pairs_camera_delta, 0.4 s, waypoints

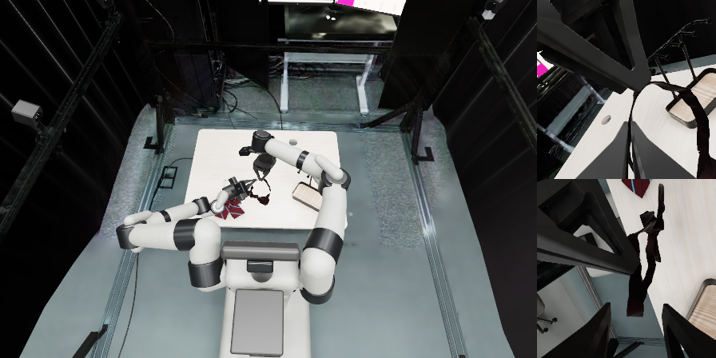R -23 -13 1181, -13 73 67, 39 -58 71, 39. L -60 6 1202, 84 -41 36, 43 90 5, 2. Camera 1287, 0 -52 -85

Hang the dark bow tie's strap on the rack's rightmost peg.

R: position x=-3 y=+8 z=+8 rotation rx=+0.5 ry=+0.4 rz=+0.5 grip=+1 | L: position x=+0 y=+0 z=+0 grip=-2
